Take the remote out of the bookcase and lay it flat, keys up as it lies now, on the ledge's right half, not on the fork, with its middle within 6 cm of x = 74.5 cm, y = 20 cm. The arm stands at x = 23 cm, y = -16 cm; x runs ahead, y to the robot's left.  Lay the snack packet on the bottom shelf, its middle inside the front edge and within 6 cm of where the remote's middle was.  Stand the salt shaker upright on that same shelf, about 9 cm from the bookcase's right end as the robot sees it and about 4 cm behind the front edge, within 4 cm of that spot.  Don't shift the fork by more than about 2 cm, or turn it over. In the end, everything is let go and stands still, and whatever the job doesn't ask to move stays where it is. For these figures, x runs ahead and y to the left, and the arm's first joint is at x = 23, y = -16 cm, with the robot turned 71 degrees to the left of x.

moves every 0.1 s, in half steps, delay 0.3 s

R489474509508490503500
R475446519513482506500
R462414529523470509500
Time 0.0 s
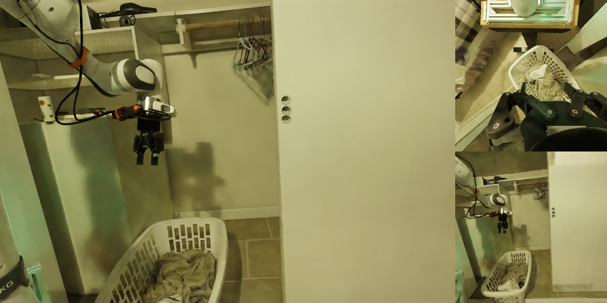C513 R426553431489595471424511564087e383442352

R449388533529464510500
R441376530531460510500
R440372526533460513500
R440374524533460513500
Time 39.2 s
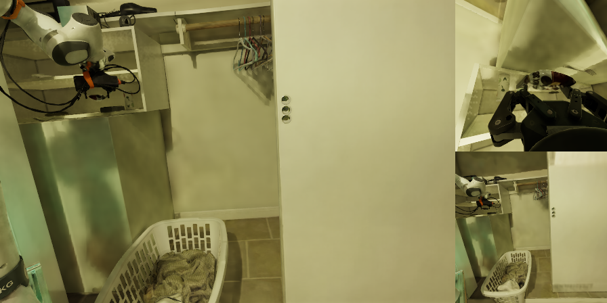C513 R358490504460565565413496451078e368442345

R503492506
R501492508
R499496508
R499500508
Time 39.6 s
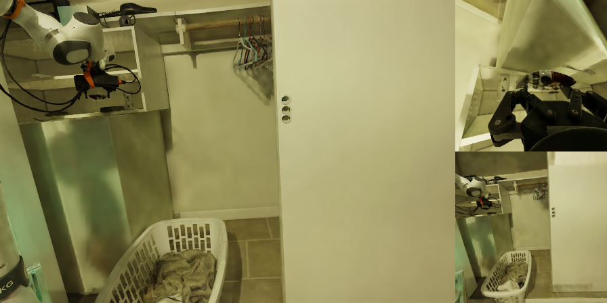C513 R358490504460565564413495451078e369442345

R497502506
R497502504
hold
hold
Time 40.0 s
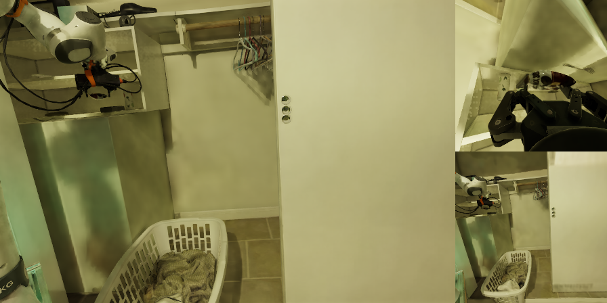C513 R358489505458565564414494450078e369442346

hold
hold
hold
hold
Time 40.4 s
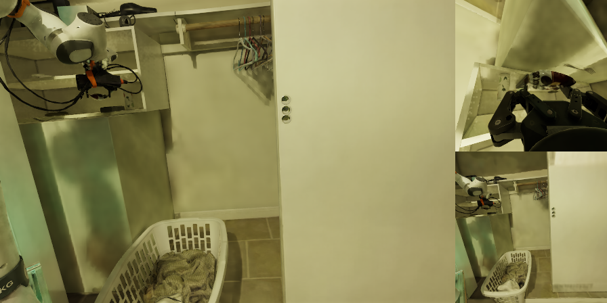C513 R359489505458565564414494450078e370442347

hold
R477498517500506500490
R457498536500512500490
R440496556500520500490
R434498570500524500490
R437498574500524500490
R441496579502526502490
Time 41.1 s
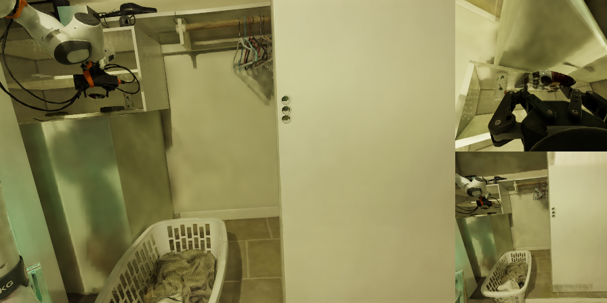C513 R354489507459564565413494451078e370442348

R444494583502526502490
R444492583502526502490
R440490585503524505490
R434488586505524507490
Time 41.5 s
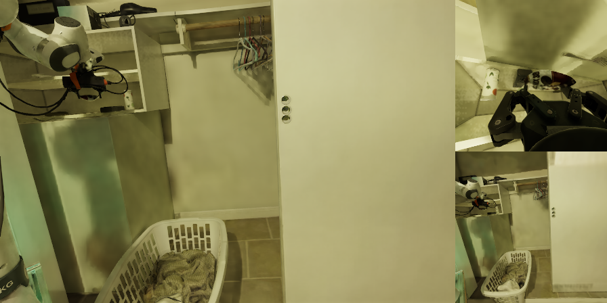C513 R343489515467566568408495461078e372443355

R430488583505522509490
R425496587505520509490
R425506589503518508490
R432514585501516506490
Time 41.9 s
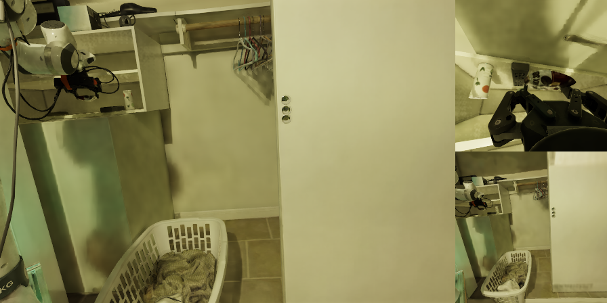C513 R335488524477566571404497472078e378445366

R442528585499512504490
R453534580500508502490
R464538574502506500490
R469534564
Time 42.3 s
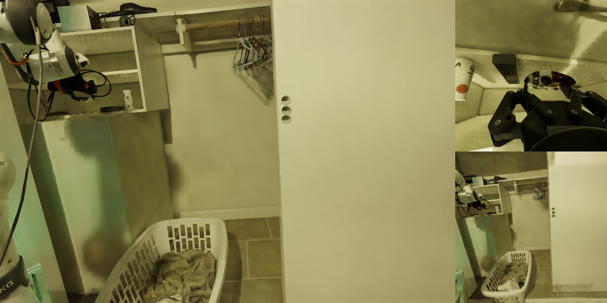C513 R326489534481565574402494480078e380451378

R475524547
R479522535
R484518526
R487518520
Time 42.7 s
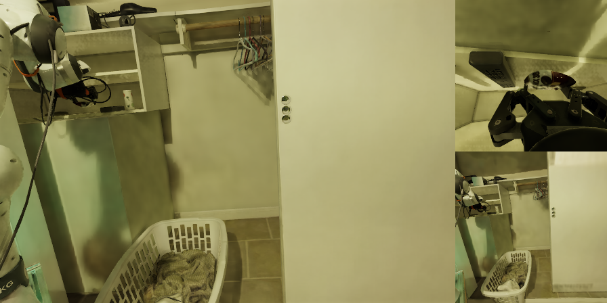C513 R321495543482565574402493482078e379457388

R488518516
R486518516
R486518514
R484518514
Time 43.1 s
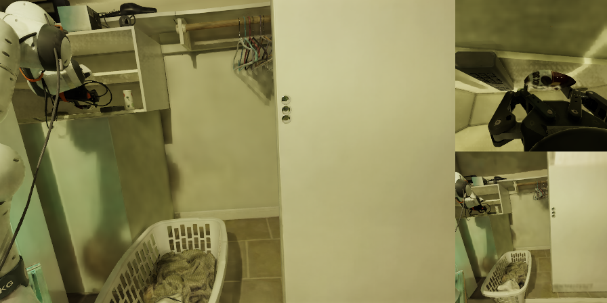C513 R320498547482565574402493482078e378460392

R486516514
R486510512
R486504510
R489500509
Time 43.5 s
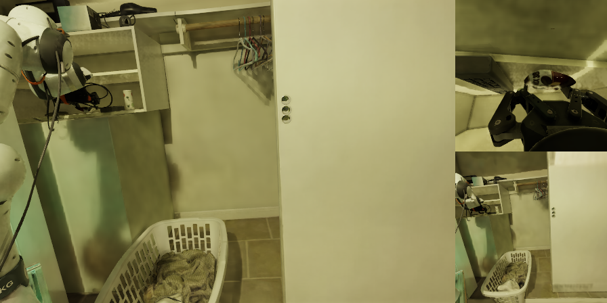C513 R320501548482565574402493483078e378461394

R489498507
R489500505
R494500503
hold
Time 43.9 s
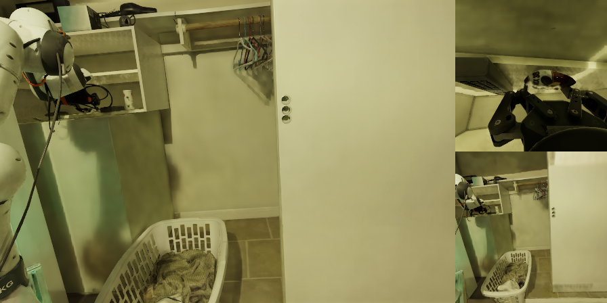C513 R319502549483565574402494483078e377462395

hold
R502500500500500502514
R500500500500500502509
R498500500500500502509
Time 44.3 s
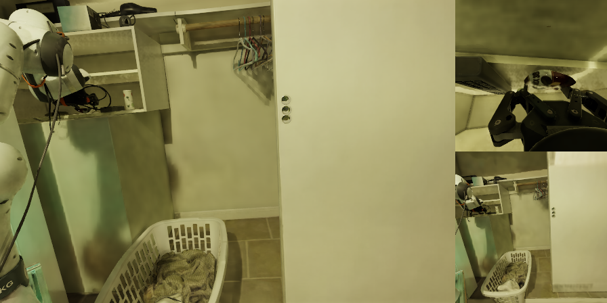C513 R318502549484565575402494484078e377463395

R498500500500500500505
hold
hold
hold
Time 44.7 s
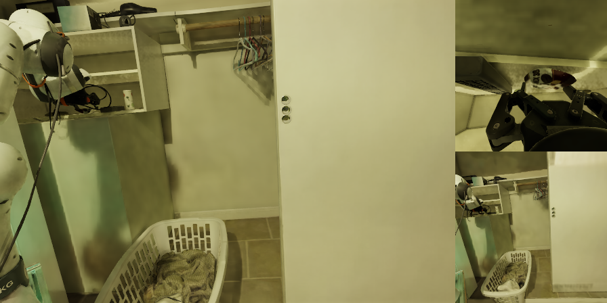C513 R318501549484564575401494484087e377463395

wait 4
R504478482
R507456467
R520426444
R533406422
R565432422497504495500
R591470430493508491500
R599506439491510489500
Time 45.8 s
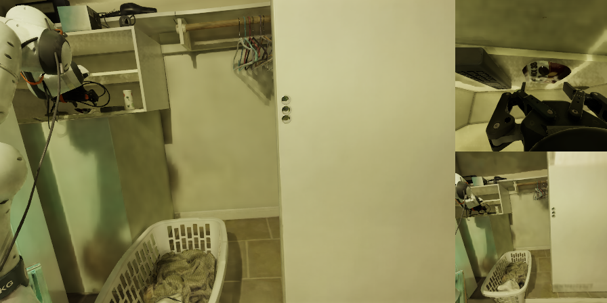C513 R318495548483562576402493484087e377461393

R602524450491510489493
R595528455491508489493
R584524459493506491495
R570518461495506491500
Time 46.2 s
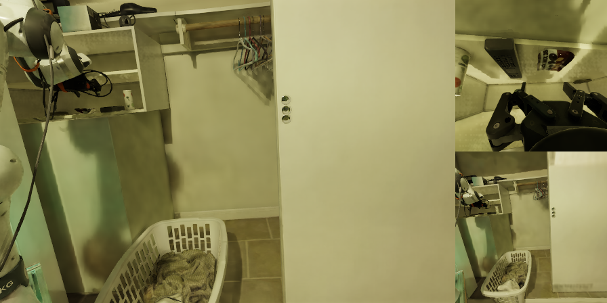C513 R329486543487562578401494488086e379455385

R549512464497502494500
R541510465497502495500
R537508467
R537508469497502495500
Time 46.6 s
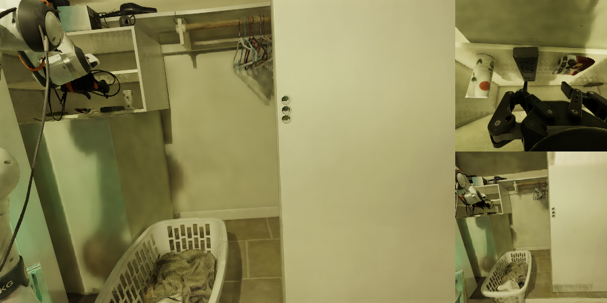C513 R340489542492563577400497493080e381453381

R534508470497502495500
R532508470
R530508470
R530508470499500496500
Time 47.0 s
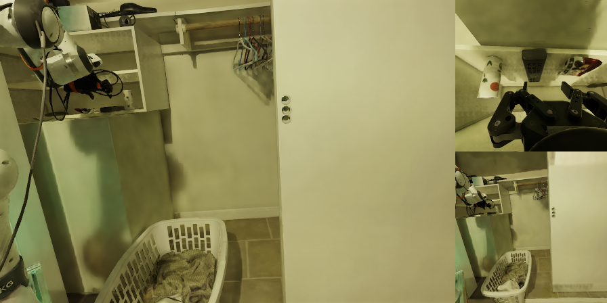C513 R344489541494564577400497495080e382452380

R528508472
R522508471
R516508472
R512506473
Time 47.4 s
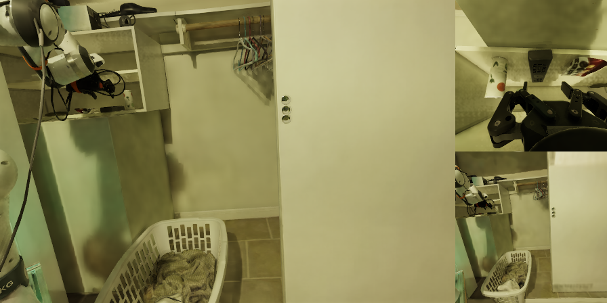C513 R347489541495564577400498496080e382451379

R510506473
R510506473
R510506473
R510506475
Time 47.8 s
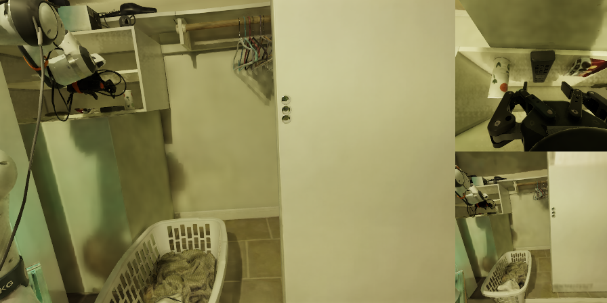C513 R349490540496563577400498496080e382451378

R507506481
R502506488
R497504495
R496502501
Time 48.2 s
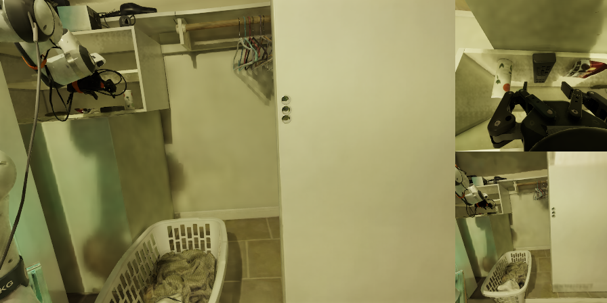C513 R350490538496564577400499496080e382450376

R495500505
R497500506
R497500506
R497500506
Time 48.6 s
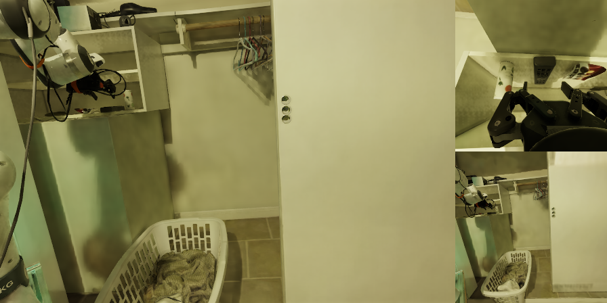C513 R350490536496564576400500496080e381449375

R497500506
R497500506
R497500506
R499500506
R496522526500498500500
R496546544500496500500
R494542544
R492552557502494498500
R491556565502492498500
R490542555503494496500
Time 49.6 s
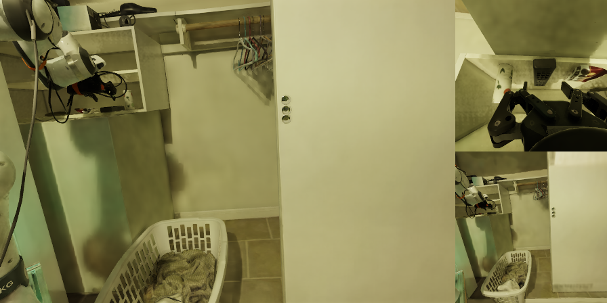C513 R350494538495565576400499495080e382450377

R494526544503496496460
R494508529503498496460
R495494520503500494460
R496490514503500494460
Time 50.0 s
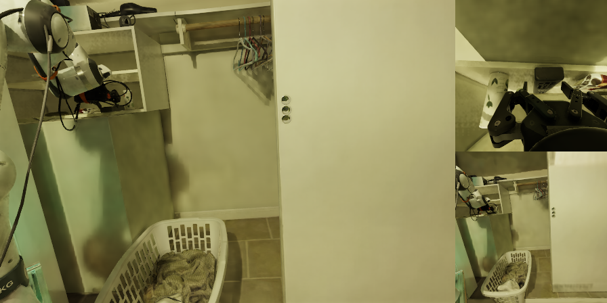C513 R349502544492565575400498492079e384454384

R497492510503500494460
R499498508501502496460
R501498506500502498460
R503498505500502500460
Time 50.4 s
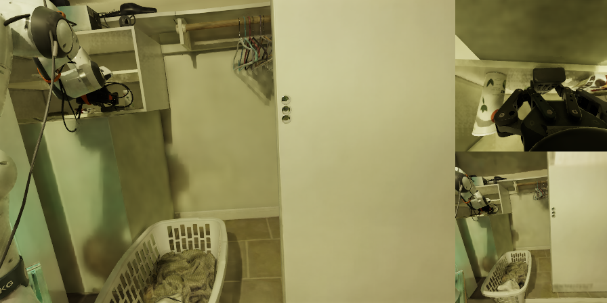C513 R349502546491565576400498490053e385456386

R504498501
hold
hold
hold
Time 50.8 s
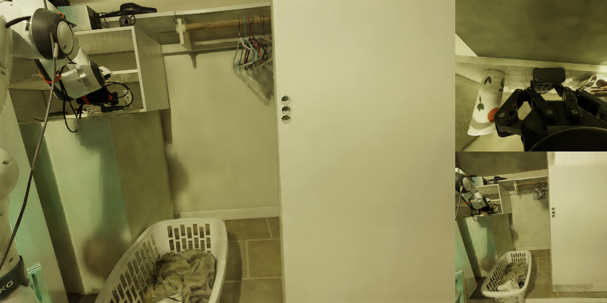C513 R349502547492564576401500490053e384456387

R501480492
R502460486
R501438462
R503424436
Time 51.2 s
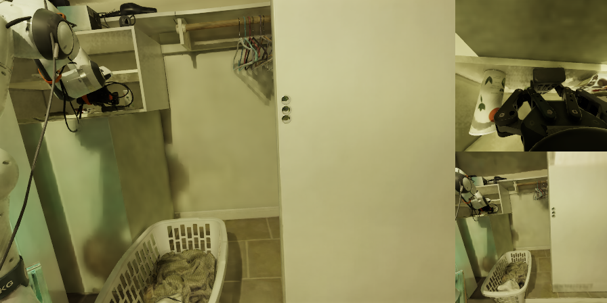C513 R349502547493564576400499491053e384456387

R505428420
R510438413
R510470427495498495490
R510496443495498495490
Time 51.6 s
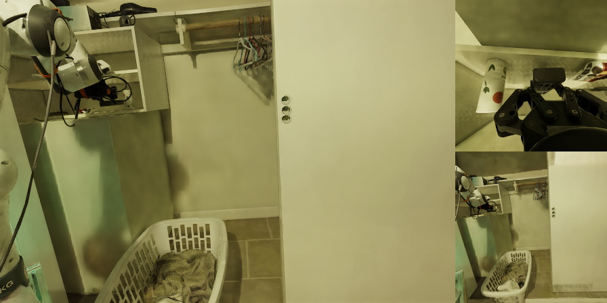C513 R349493546492563577400498492053e384454384

R508512459495498495490
R506518471
R506518475
R505512477
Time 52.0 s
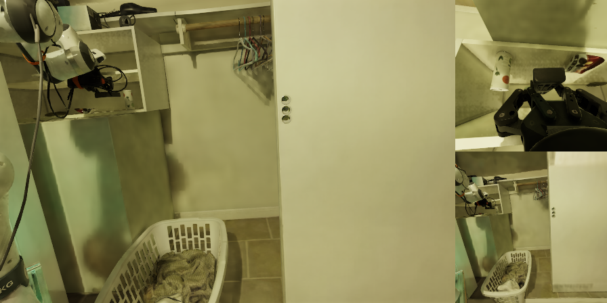C513 R349485539493563577400499492053e382450377

R505508478
R502502484
R499500490
R499498496
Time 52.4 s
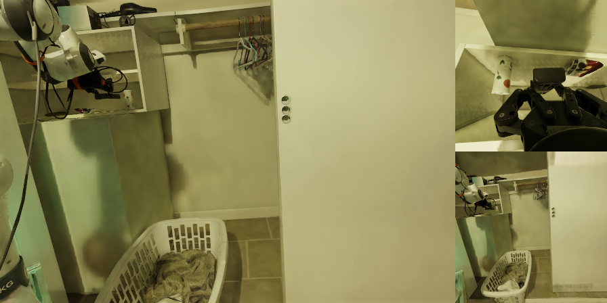C513 R350487537493565576400499492053e382449375

hold
R499498504
R499498506
R499498506
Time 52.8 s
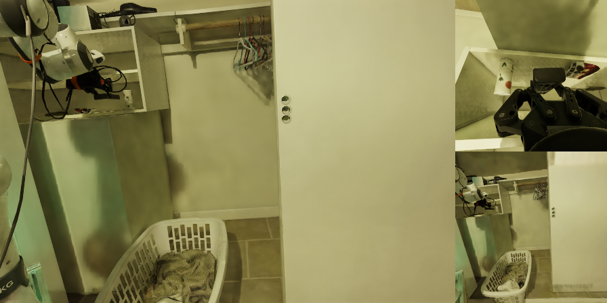C513 R350488535494565575400500491053e382448373

R497498506
R497498506
R497500506
R499500506
R499502506
R499502504
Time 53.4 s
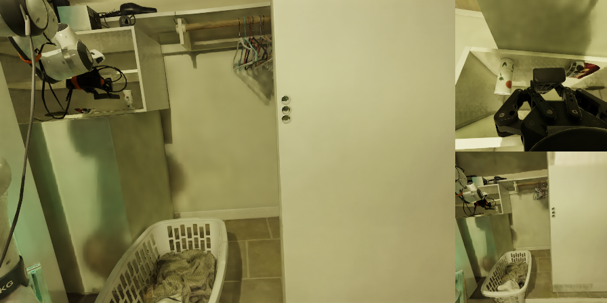C513 R350487535494565576400500491053e382448373

R504504474502494502490
R506506444500490500490
R510506445500492498490
R515504421499494496490
R515504405501492494490
R515506389501490494490
